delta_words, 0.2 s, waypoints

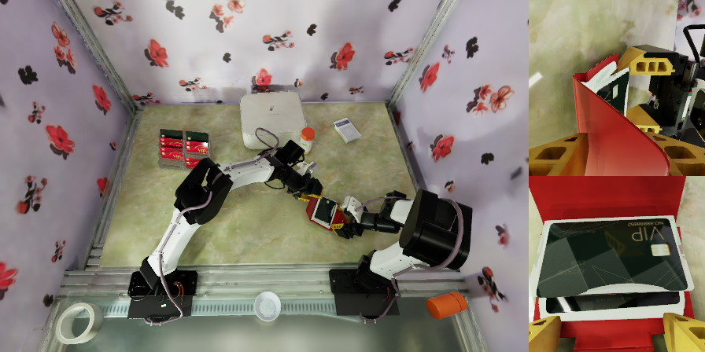R 251 837 322, -74 58 34, 42 0 91, 65. L 176 789 376, 78 53 -34, 50 -85 -17, 35. Camera 851, 0 86 50, 100 0 0

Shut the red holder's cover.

R right 1 down 2 near 2 tipnear 1 tipright 1 open 1 L right 5 up 10 near 3 tipaway 1 cw 1 tipright 2 open 1
